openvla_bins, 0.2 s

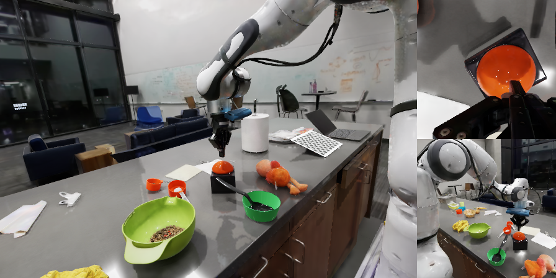R 54 60 801, 8 97 24, -61 24 -76, 0. Camera 413, -7 -96 -25

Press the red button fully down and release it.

129 136 129 128 128 128 1
